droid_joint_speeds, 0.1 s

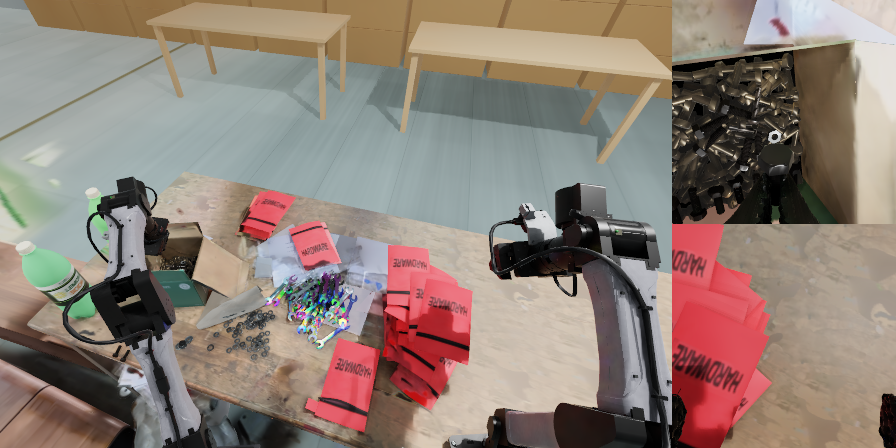R joints -13 76 99 -84 -7 -12, 274 -347 323, 50 2 -87, 1 -100 -1, 94. L joints 21 135 139 -74 -1 -64, 494 511 165, 32 15 -94, 95 -10 30, 7. Camera -123 46 867, 70 -3 -71, -5 -100 0

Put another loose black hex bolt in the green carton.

[0.00, 0.00, 0.00, 0.00, 0.00, 0.00, 0.00, -0.03, 0.12, -0.12, 0.20, 0.00, 0.09, 1.00]
